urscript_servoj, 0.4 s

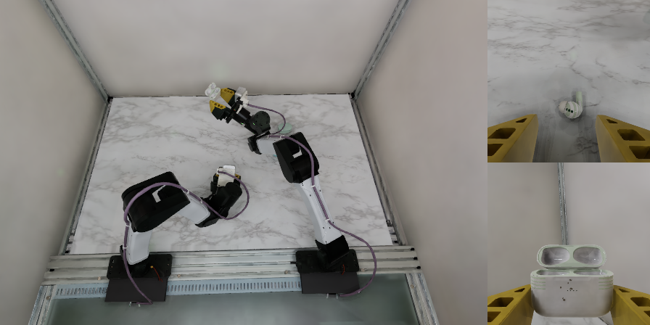R joints 27 149 99 79 -33 20, 535 58 220, 42 81 42, 90 -44 -5, 58. L joints -58 114 39 42 -45 -25, 315 18 30, 90 -13 -41, -15 -99 0, 44. Camera -147 -17 938, 50 -2 -87, -3 -100 1
servoj([0.4655, 2.5960, 1.7299, 1.3864, -0.5796, 0.3545]) # right
rq_move(97) # right
servoj([-1.0046, 1.9943, 0.6732, 0.7266, -0.7798, -0.4292]) # left
rq_move(136) # left

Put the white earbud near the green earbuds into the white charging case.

servoj([0.4655, 2.5950, 1.7299, 1.3864, -0.5796, 0.3545]) # right
rq_move(208) # right
servoj([-0.9749, 2.0715, 0.7263, 0.7535, -0.7507, -0.4142]) # left
rq_move(154) # left
